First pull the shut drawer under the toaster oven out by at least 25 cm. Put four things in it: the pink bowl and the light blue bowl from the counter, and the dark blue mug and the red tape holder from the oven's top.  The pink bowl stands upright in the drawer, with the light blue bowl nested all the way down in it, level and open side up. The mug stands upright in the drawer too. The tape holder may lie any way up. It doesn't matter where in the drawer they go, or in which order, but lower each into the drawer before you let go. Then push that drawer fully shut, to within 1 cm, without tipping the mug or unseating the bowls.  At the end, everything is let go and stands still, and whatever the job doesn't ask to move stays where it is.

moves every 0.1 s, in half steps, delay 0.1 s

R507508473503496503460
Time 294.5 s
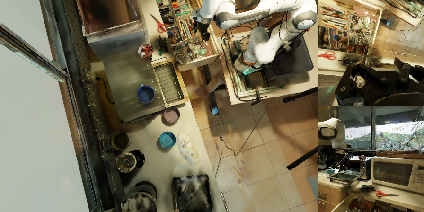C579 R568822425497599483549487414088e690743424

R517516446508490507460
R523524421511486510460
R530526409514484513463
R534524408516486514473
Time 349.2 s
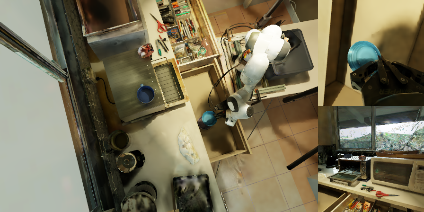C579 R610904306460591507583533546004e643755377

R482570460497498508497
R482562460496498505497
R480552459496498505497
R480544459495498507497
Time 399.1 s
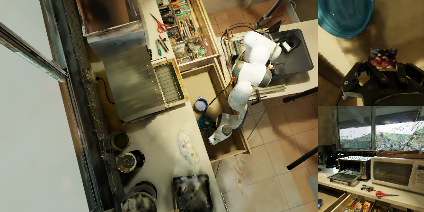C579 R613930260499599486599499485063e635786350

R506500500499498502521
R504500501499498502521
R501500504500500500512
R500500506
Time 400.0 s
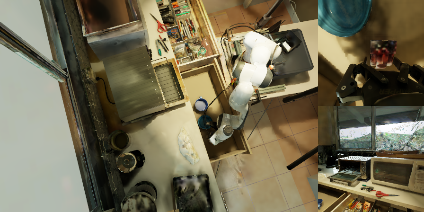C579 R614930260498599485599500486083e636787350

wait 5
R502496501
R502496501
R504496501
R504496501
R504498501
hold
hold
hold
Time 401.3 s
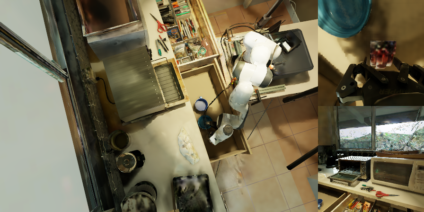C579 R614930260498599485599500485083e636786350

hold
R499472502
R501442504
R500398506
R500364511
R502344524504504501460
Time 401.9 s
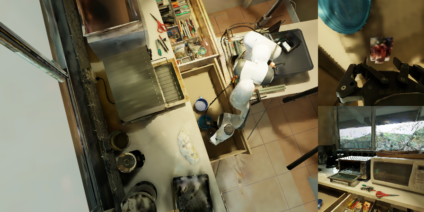C579 R614922259498599483599500485083e637781353

R505336535505508504460
R510346563506520506460
R515356586507534511460
R526376602506544513460
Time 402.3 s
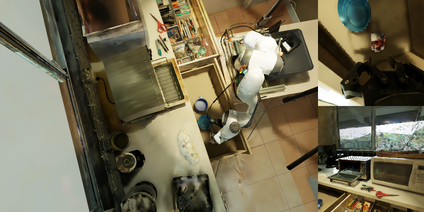C579 R613899261495598483598502479053e642766363

R534388609505550515460
R547410603505548517463
R554430595505546517474
R549448579504538514484
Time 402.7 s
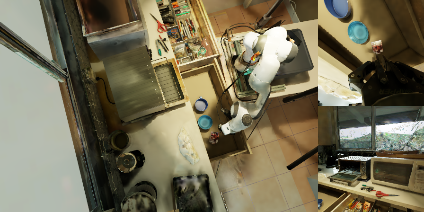C579 R619883275486598487590507457011e654753375

R553466572504536514495
R556478564504536514500
R563484562503536516500
R569488558501536515500
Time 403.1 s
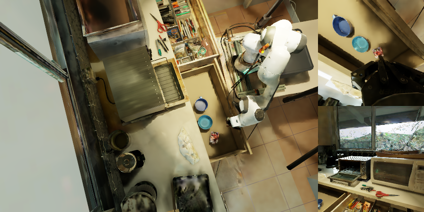C579 R627879284479598492581512443001e661747383

R569488556501534515500
R570488554501534515500
R550488539500526511500
R553488537500526513500
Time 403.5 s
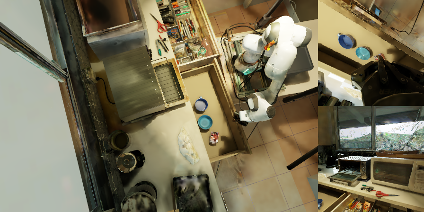C579 R640879295473596498567518428001e666745389

R554488538500528513500
R565490544501530515500
R553488531500524513500
R555492532500524513500
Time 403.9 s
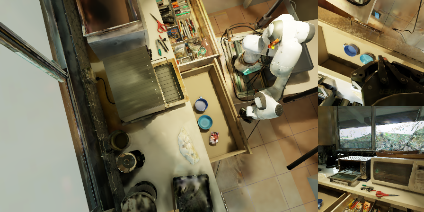C579 R649880302469595503556521420001e670743392

R556498534500526513500
R564506541499528515500
R551504529500522513500
R546520527500520511500
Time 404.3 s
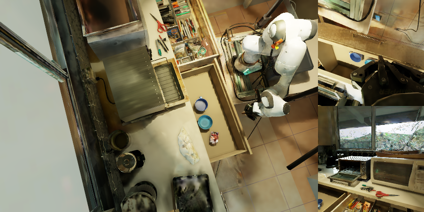C579 R659882309465593508544524413001e672743394

R538536526499520510500
R536554530499520510500
R530548517499514508500
R521562507501510504500
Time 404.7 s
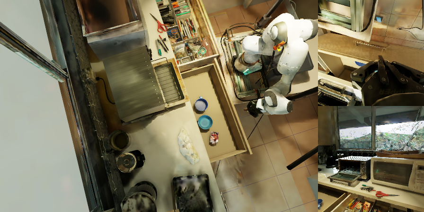C579 R664887316462592512533525409001e673743392

R511574498499506504500
R506590496
R506578489
R501586490
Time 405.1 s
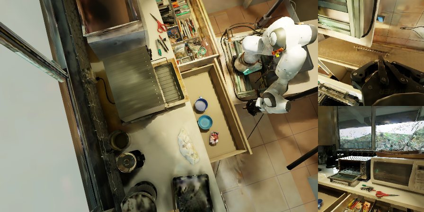C579 R666896320460591513530527408001e673746385

R496590486
R495600485
R496584482
R488586479
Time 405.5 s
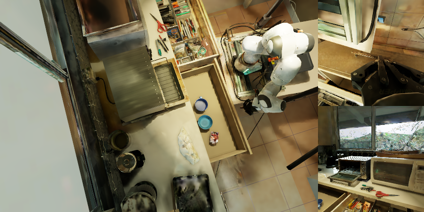C579 R665907323460591514529527408001e670750376

R478588471
R475584468
R465570462
R454552456
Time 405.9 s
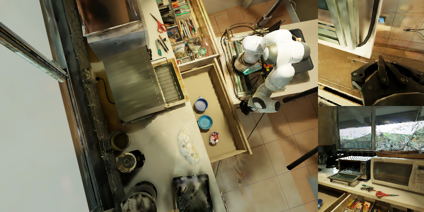C579 R661917325461591514529527408001e667755367

R436534446
R419522440
R407516438
R391512436
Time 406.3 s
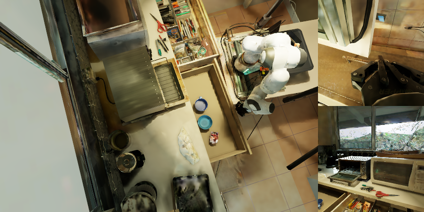C579 R655921322462591514528526408001e664758363

R377508434
R368506430499496504500
R366506430499496504500
R369506431499494504500
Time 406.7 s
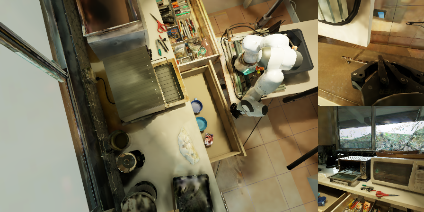C579 R643922318463592515527526407001e660760362

R373506432499494504500
R375506433498492506500
R381506435498492506500
R379506434499492504500
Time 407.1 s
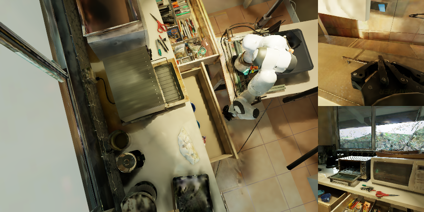C579 R630922314463592515527526407001e655762361

R378506432499492504500
R380506432499494504500
R376506431499494504500
R376506431499496504500
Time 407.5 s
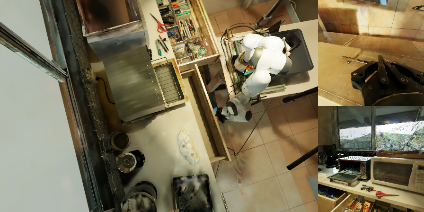C579 R617922310462591515528526408001e650764360

R378506432497494503500
R376506431497494503500
R379506434499494504500
R386506437499494504500
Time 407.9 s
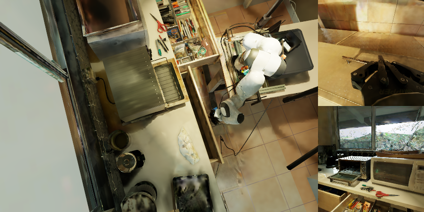C579 R602922305462591515528526408001e645768359

R406506442499494504500
R417506448
R427506453
R436508459
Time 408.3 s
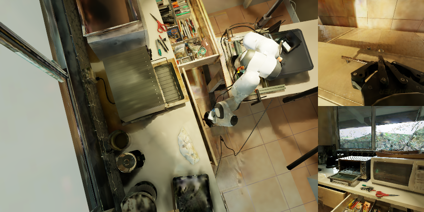C579 R591922301462591514528526407001e641771359

R443508463
R447508464
R454508467
R456508470
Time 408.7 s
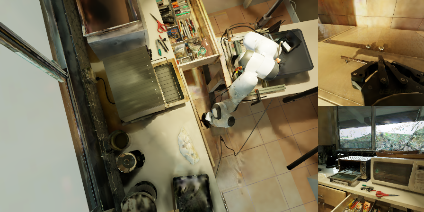C579 R587922299462592513528525407001e639772358

R456508470
R451506470
R449506470
R453506471
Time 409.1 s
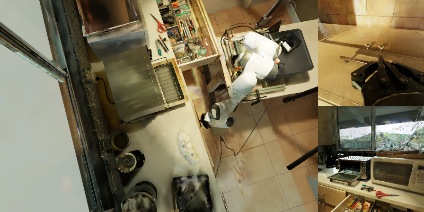C579 R585922298462592513528525407001e638773358

R457506472
R462506474
R466506475
R471504479
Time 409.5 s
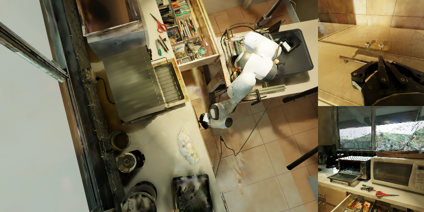C579 R583922297462592513529525408001e637774358

R474500483
R476498485
R481496489
R488496492
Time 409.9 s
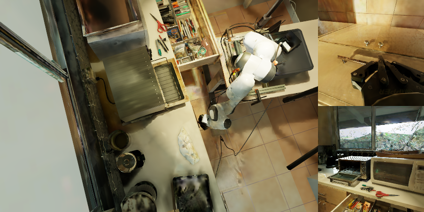C579 R581923296462591513530526408001e637776356

R498496495
R497494497
R497492497
R497492497
R497492497
R497492497
R497492497
R497492497
R497492497
R497492497
R514482503
R531470509
R555442517499500502540
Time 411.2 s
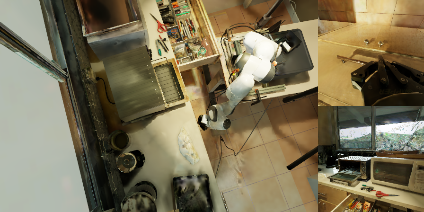C579 R580924295461591513530526408001e636777356

R578418525499502502540
R594394539500502500540
R607380552502504501540
R593410556503504499540
